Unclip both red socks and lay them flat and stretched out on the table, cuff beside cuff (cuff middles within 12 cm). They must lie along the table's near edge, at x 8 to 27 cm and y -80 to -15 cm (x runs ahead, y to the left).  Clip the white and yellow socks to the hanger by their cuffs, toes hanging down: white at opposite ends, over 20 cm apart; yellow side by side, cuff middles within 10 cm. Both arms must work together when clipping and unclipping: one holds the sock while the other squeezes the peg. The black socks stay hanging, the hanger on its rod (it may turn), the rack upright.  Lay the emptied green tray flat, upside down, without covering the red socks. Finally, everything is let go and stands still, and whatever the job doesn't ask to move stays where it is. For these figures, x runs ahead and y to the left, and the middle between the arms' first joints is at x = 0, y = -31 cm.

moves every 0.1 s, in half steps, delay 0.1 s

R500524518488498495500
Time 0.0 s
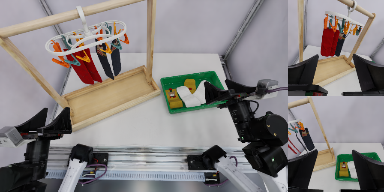C559 R561607335479478595594522526087 L422613311502467594595470487087

R500550537474496488500
R497550537474494488500
R483558539468486488500
R474554531468478488500
R480532520478482493500
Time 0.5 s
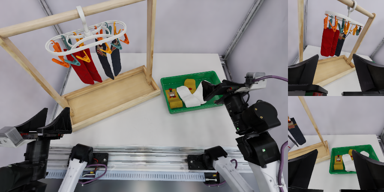C559 R563618343480496598596518520087 L422613311502467594595470487087

R491532526477486491500
R488534529475484487500
R491516521484486490500
R494526529480488486500
R492532531477486486500
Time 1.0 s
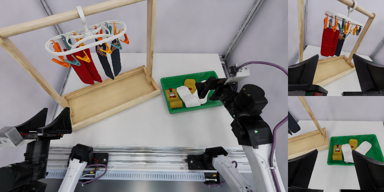C559 R562631350475519595596517522087 L422613311502467594595470487087

R494516524484488488500
R496522532483490486500
R499532535478490484500
R500514527485490486500
R500516534483490486500
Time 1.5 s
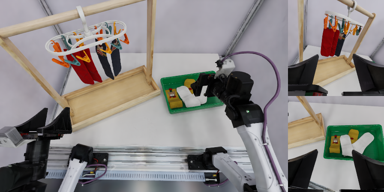C559 R561643358473541587596514523087 L422613311502467594595470487087

R502524536478490484500
R501512531487492488500
R502526536480490486500
R502532536478490484500
R502516533484492488500
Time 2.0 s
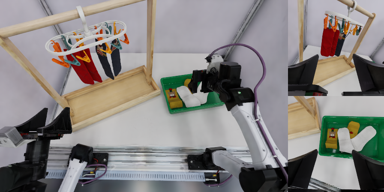C559 R561653365474559577596510525087 L422613311502467594595470487087

R503526540480492486500
R503532540477492483500
R503516537485492486500
R504530539478492484500
R506536537474492483500
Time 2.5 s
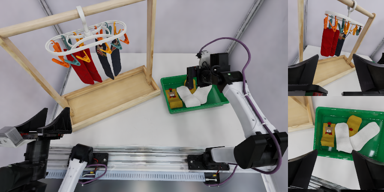C559 R561665373476575561596508528087 L422613311502467594595470487087

R506518537483494486500
R506532540478494484500
R505540533473492481500
R502522533481492485500
R502536536477492483500
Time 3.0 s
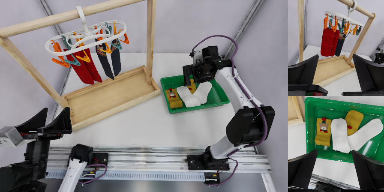C559 R562674381480586548595505530087 L422613311502467594595470487087

R502544527471490482500
R503532531477492483500
R501542526480492486500
R502542509482494489500
R502532509486494491500
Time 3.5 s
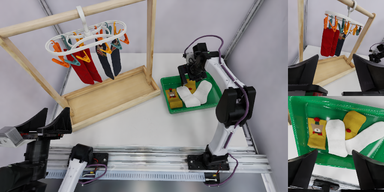C559 R563686387486594532595503533087 L422613311502467594595470487087

R501526510493494492500
R498520507498496494500
R498512504502496496500
R497512505505496496500
R497518503
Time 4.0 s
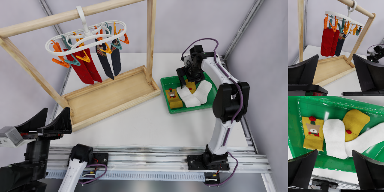C559 R563692388488596526594502534087 L422613311502467594595470487087

R497518503
R497516503
R497514505
R497512505
R497506505
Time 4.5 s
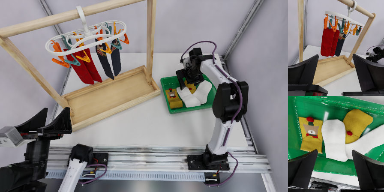C559 R563696388489596526594502534087 L422613311502467594595470487087

R497502505
hold
hold
hold
hold
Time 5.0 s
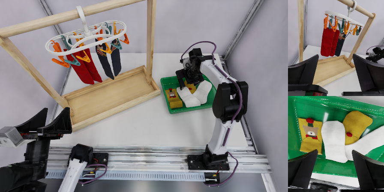C559 R563697388489596527594501534087 L422613311502467594595470487087

hold
hold
hold
hold
R495508507502494499500
R491516514502486496500
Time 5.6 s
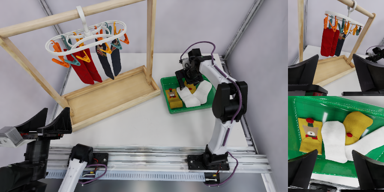C559 R563697388489596528594500535087 L422613311502467594595470487087

R490528516503486495500
R491538514500488494500
R496538511502492496500
R499532508
R501528507
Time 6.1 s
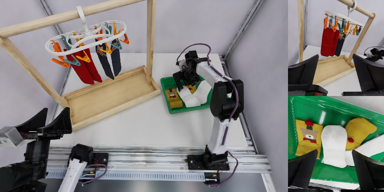C559 R561702390490596527591498542087 L422613311502467594595470487087

R499518508
R498516507
R500516506
R500520503
R498522501
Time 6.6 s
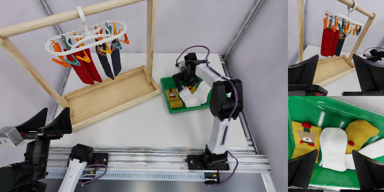C559 R561706390490595528591497542087 L422613311502467594595470487087

R500520503
R500514503
R498508504
R500504503
hold
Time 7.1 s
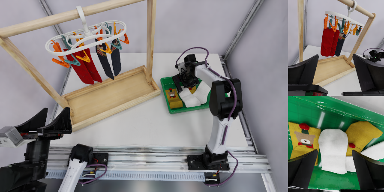C559 R561708391490595528591497542087 L422613311502467594595470487087

hold
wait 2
R500508500
R500514500
R500516500
R499512498
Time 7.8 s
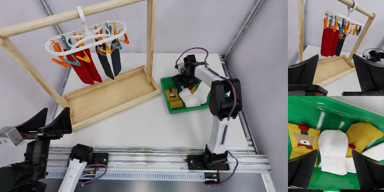C559 R561710390490596528590497542087 L422613311502467594595470487087

R498506501
R500502503
hold
hold
R500502500
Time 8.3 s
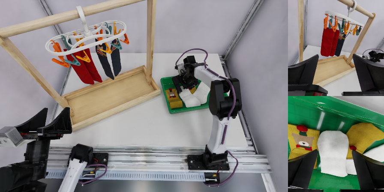C559 R561711391490595528590497542087 L422613311502467594595470487087

R499504498498500501495
R500504500498500501495
R500502500498500501490
R500500500501500502490
R500498500501500502490
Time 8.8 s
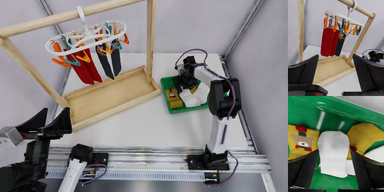C559 R561711390490596527590497542076 L422613311502467594595470487087

R500498500501500502490
R498494501501500502490
R500494503501500502490
R500494503501500502493
R500494503
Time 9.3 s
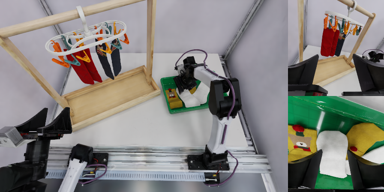C559 R561712390490596527590497542060 L422613311502467594595470487087

R501494502
R500494503
R500494503
R498494501
R498494501
R498496501
R498496501
R498496501
R500500500
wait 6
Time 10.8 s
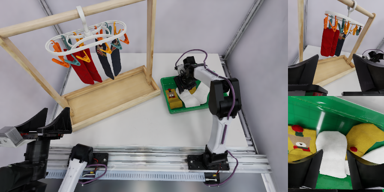C559 R561712391490596528590497543060 L422613311502467594595470487087

hold
hold
hold
hold
hold
R495492494499500496522
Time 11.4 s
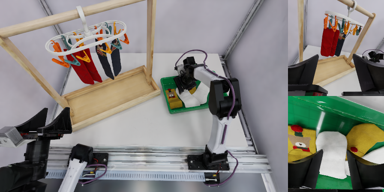C559 R561712390490596528590497543060 L422613311502467594595470487087

R489488491502502493522
R491486489501502492521
R492486488501502492506
R498490494502504493500
R503494495500506494500
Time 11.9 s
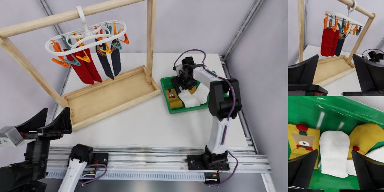C559 R559711390490595529589496544086 L422613311502467594595470487087

R506498495499506496500
R506496498499506496500
R506496498499504496500
R503496497499504496500
R503496497
